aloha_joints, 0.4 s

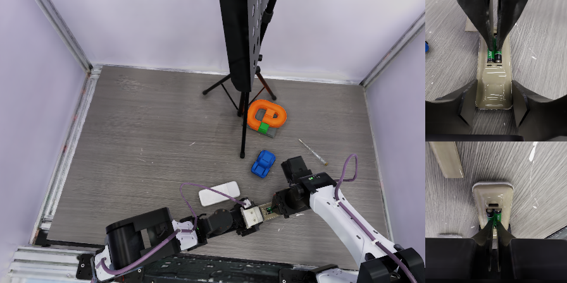R joints 19 86 50 -54 0 89, 211 -194 39, -1 0 -100, -94 -35 1, 6. L joints -66 119 41 62 3 1, 190 -138 18, 35 -89 -28, -93 -36 0, 49. Camera 61 6 892, 40 2 -92, 7 -100 1
[-1.147, 2.083, 0.713, 1.086, 0.046, 0.024, 0.56, 0.327, 1.508, 0.872, -0.939, -0.002, 1.547, 0.07]

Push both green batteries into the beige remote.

[-1.148, 2.080, 0.717, 1.061, 0.044, 0.027, 0.08, 0.324, 1.511, 0.850, -0.915, 0.004, 1.544, 0.06]
